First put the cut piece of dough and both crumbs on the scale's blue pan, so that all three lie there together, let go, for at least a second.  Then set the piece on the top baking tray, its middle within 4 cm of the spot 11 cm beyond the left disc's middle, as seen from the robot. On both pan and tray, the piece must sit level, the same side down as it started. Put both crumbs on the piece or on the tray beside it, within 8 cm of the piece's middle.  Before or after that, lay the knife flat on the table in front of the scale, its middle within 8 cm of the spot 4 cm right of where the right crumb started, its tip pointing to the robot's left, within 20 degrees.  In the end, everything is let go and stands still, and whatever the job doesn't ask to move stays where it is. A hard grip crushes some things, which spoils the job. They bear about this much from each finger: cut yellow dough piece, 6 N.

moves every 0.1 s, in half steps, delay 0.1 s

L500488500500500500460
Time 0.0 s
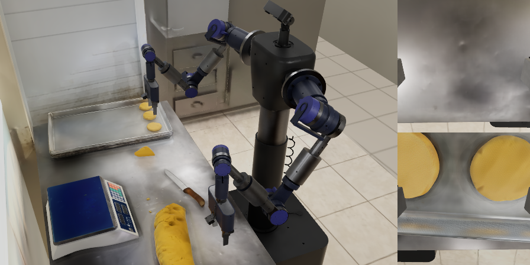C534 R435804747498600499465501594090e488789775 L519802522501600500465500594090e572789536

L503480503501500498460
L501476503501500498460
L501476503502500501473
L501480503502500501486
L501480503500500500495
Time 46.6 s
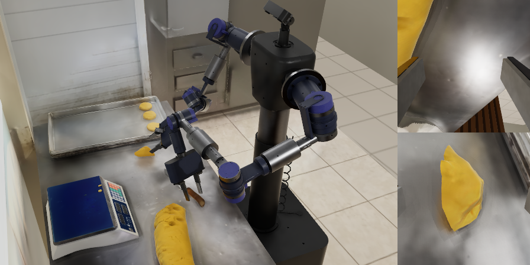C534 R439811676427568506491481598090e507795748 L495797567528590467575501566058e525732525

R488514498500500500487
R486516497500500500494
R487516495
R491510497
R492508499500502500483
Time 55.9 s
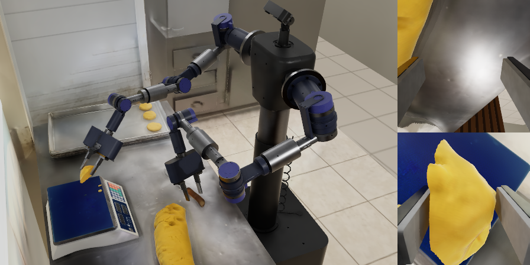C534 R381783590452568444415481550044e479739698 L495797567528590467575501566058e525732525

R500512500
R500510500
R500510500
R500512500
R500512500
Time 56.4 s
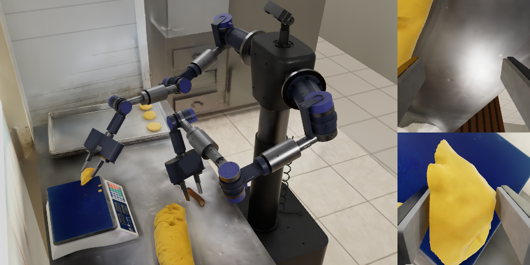C534 R382785589452568444415482550044e479740698 L495797567528590467575501566058e525732525

R500510500
R500508500
R500508500
R500508500
R500508500
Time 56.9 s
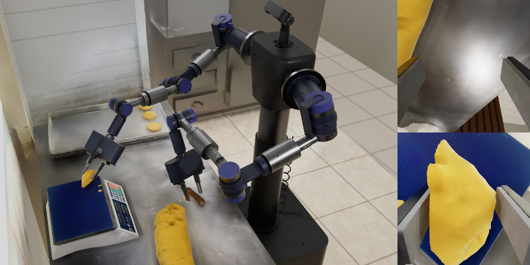C534 R383788589453568444415482550044e479740698 L495797567528590467575501566058e525732525

R500506500
R500506500
R500506500
R500506500
R499504502
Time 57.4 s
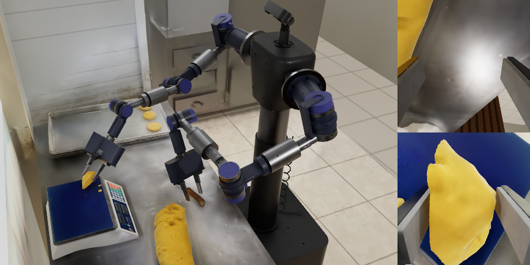C534 R383789588453568444415482549044e479741698 L495797567528590467575501566058e525732525

R499504502
R500504500
R500504500
R500506500
R499506502
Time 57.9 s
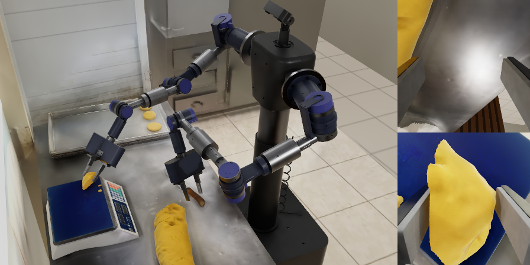C534 R383790588453568444415482549044e479741698 L495797567528590467575501566058e525732525

R500506500
R500504500
R500502500500500500520
R500502500500500500520
R500502500500500500506
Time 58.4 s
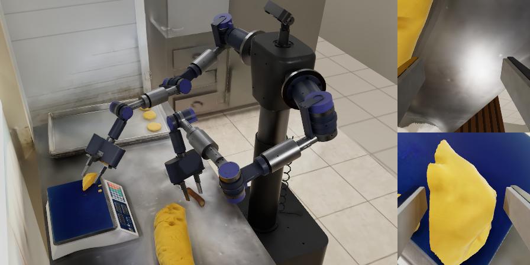C534 R383791588453568444415482549058e479741698 L495797567528590467575501566058e525732525

hold
hold
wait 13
R500500500500500500478
R500498500500500500478
R500500500500500500491
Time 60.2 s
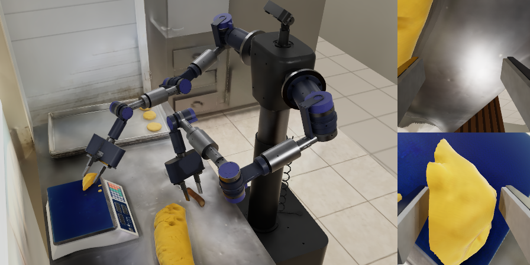C534 R383792588453568444415482549048e479741699 L495797567528590467575501566058e525732525

hold
hold
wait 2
R501492503
R501484504
R500478506
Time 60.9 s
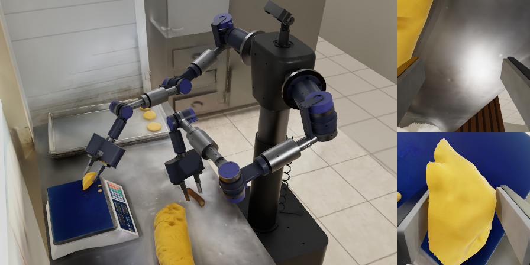C534 R382791589453568444415482550043e479741699 L495797567528590467575501566058e525732525

R502474507
R504472506
R504472506
R502474505
R502482505
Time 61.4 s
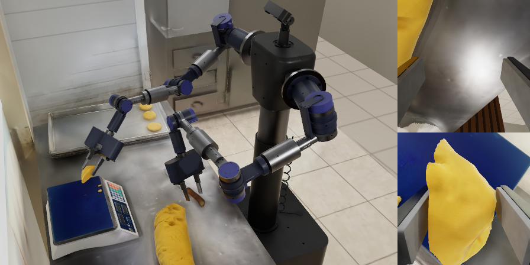C534 R382784592452568444415482550043e480743699 L495797567528590467575501566058e525732525

R502480505
R502476505
R502472505
R502472507
R504474508e494504506
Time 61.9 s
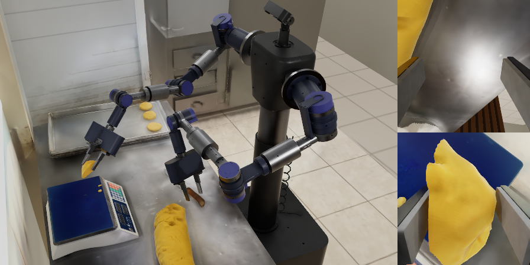C534 R383779593452568444415482550043e481743698 L495797567528590467575501566058e525732525

R502480505e491502507
R501480504
R500474506
R502472507
R502472507
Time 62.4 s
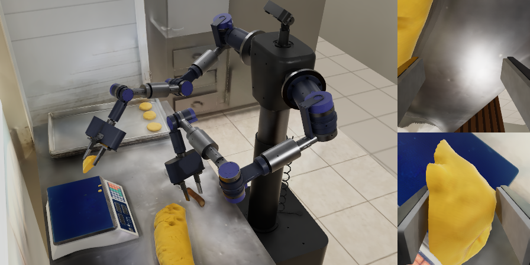C534 R385772594453568444415482549043e481744698 L495797567528590467575501566058e525732525

R502472507
R501478504
R502480505
R502476507e489498507
R502472507e487498508
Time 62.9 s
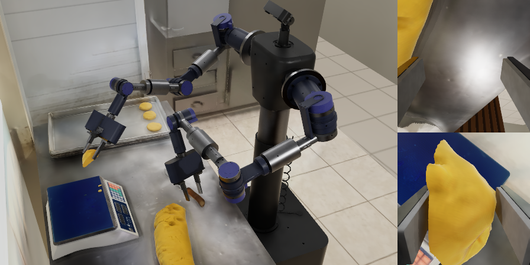C534 R385766596453568444415482549043e481743698 L495797567528590467575501566058e525732525

R502472507
R502472507
R501480504
R499490502
hold
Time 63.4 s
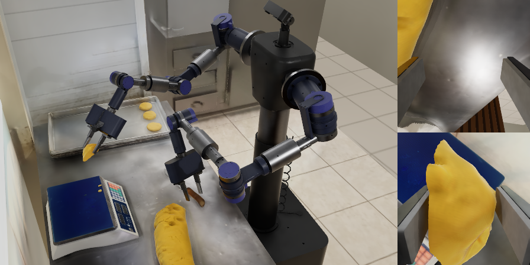C534 R386760597453568444415482549043e479742699 L495797567528590467575501566058e525732525

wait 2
R495506509e498506506
R476524538497506497500e492526521
R451550576492514493500e486554544
R432574618488518491500e485580571
R424592657488522491500e487600595
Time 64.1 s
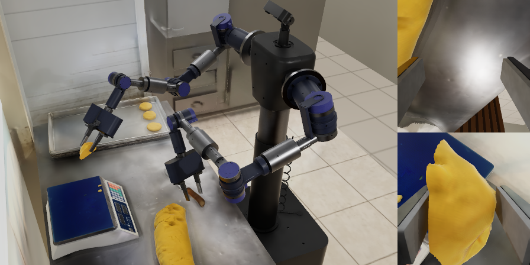C534 R379766608451567444418487555043e477750707 L495797567528590467575501566058e525732525

R428602691489526494500e494612621
R440604717491526497500e506618647
R461600735494522500500e520614667
R490586739499518504500e535604685
R523568730502512507500e549586699
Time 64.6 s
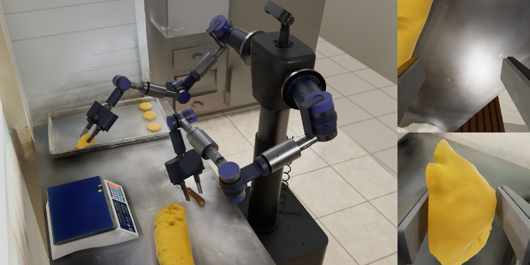C534 R365789661442563449431495572043e479777742 L495797567528590467575501566058e525732525

R554552709505504508500e561564707
R581538681508496507500e566536705
R602526646511490504500e567512695
R619520611514486503500e565488679
R626516582515480501500e561474659
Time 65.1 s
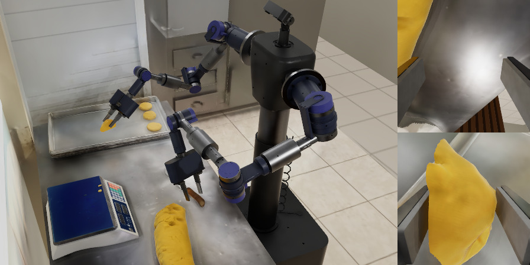C534 R384799707439562451430487570043e494789792 L495797567528590467575501566058e525732525

R624516558513478498500e551464634
R611512540511482498500e542462607
R587512525510486497500e530466577
R552508515505492498500e516478544
R521504508e506492517
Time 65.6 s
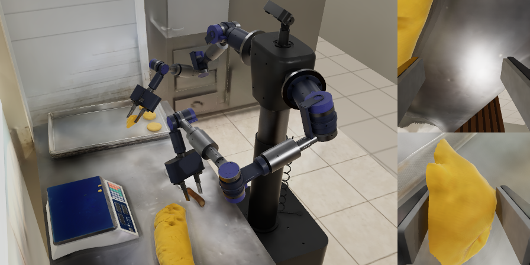C534 R411802719448568448420482557043e505781821 L495797567528590467575501566058e525732525

R504500501
hold
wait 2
R500512500
R500524500
R500528500
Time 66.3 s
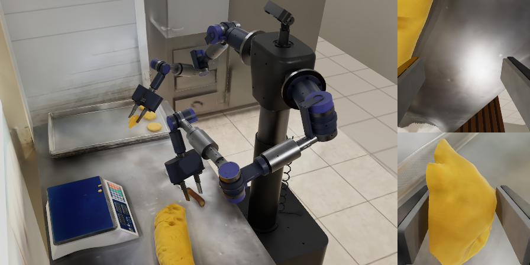C534 R412803719448568448420481556043e506780823 L495797567528590467575501566058e525732525

R500528500
R503528499
R502528501
R500522500
R500516500
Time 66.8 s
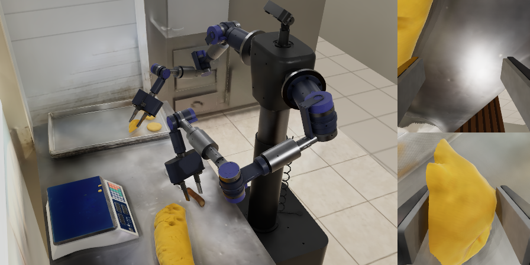C534 R412809719448568448420481556043e509781823 L495797567528590467575501566058e525732525

R500508500500498500520
R500502500500498500520
R500500500500500500507
hold
hold
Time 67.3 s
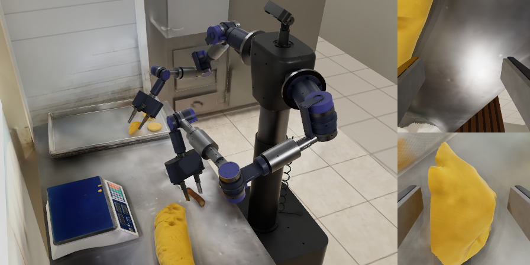C534 R412811719448568448419481556064e510781823 L495797567528590467575501566058e525732525

hold
R503490499
R503478497
R503472497
R503470497
R503470497
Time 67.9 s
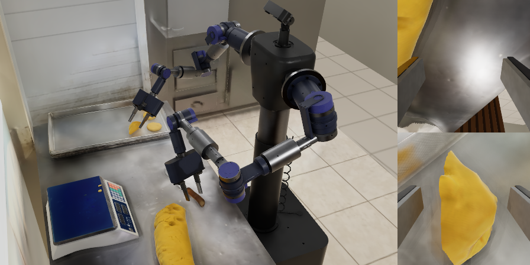C534 R413808718449568448419482556064e509781822 L495797567528590467575501566058e525732525

R503472497
R503472497
R503470497
R503474497
R500476494500500500461
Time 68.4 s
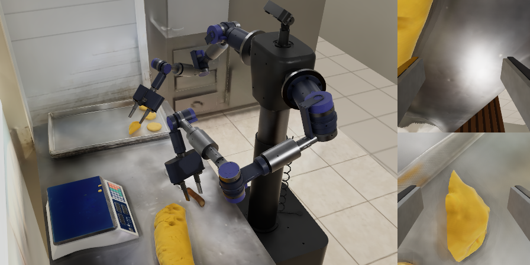C534 R414801718449568448419482556064e506781822 L495797567528590467575501566058e525732525

R495476490500500500461
R493474489500500500478
R493472489500500500495
R494472487
R496484492
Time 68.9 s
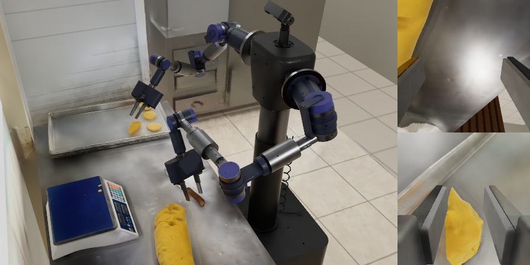C534 R413794715449568448419482556026e500780819 L495797567528590467575501566058e525732525

R496484492
R495478490
R494472487
R494472487
R494474487
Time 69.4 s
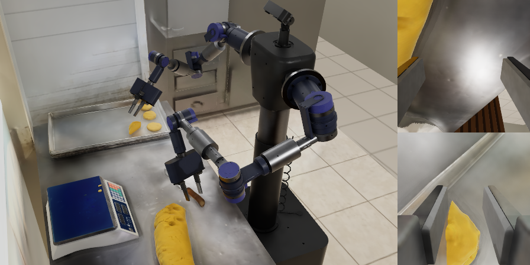C534 R412788712449568448419482556026e495780815 L495797567528590467575501566058e525732525

R496484492
R496482492
R495478490
R494474487
R494474487
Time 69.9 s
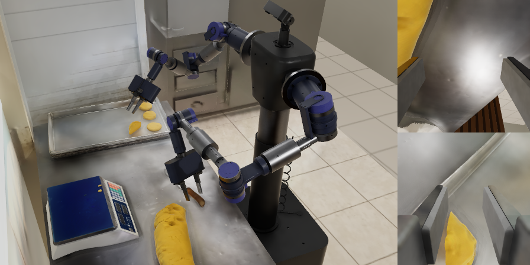C534 R411783710449568448419482556026e490780811 L495797567528590467575501566058e525732525

R494472487
R495482492
R497494497
hold
hold
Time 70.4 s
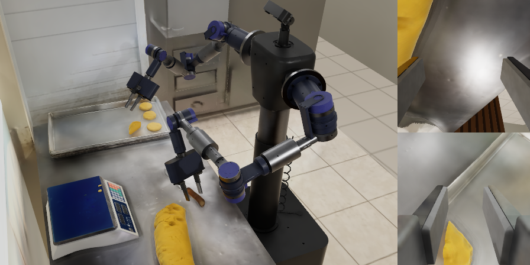C534 R409778708448568448419481556026e485779807 L495797567528590467575501566058e525732525

hold
R494500498498502499500e499502496
R476500491494508498500e498506482
R451500482491514497500e492512463
R431502473485520495500e489516443
R416508461481526493500e487520425
R406516449480528491500e483518407
R402522437481530489500e478514390
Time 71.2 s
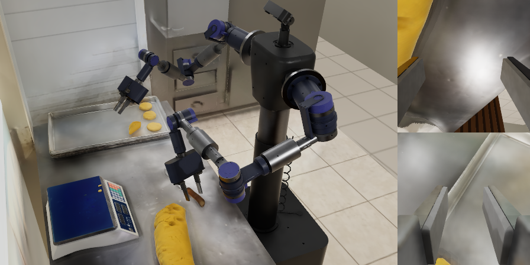C534 R396780704443565450428491569026e483782797 L495797567528590467575501566058e525732525

R403526420481530487500e479506377
R412532402481528487500e478498367
R426536382483526488500e484488358
R445538365490522488500e486476352
R464532347493516489500e491464350
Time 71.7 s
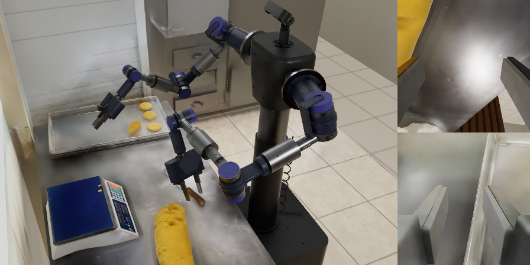C534 R369790679437564456453513587026e478782761 L495797567528590467575501566058e525732525

R484526333496512492500e496454352
R507516322499508496500e505444357
R528506317503502499500e511436364
R544494320506496502500e519432373
R558484328506494506500e525430386
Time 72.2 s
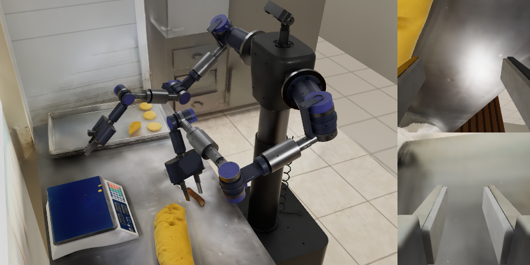C534 R369796636437567462461516591026e478769724 L495797567528590467575501566058e525732525

R567478339507492509500e529430398
R572474354509490512500e530432411
R572470373509488512500e532438424
R565472396509488512500e531446439
R555476418507490511500e528456453
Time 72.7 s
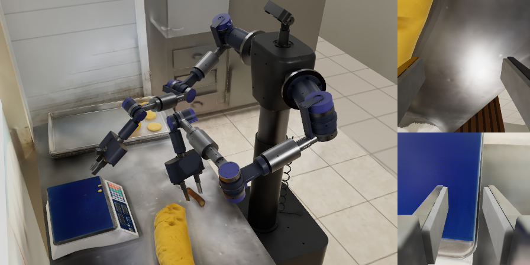C534 R385791598434565462454505588026e485753701 L495797567528590467575501566058e525732525

R541482440504492508500e521470467
R525488467502496505500e511482483
R511494487e505494493
R501498496
hold
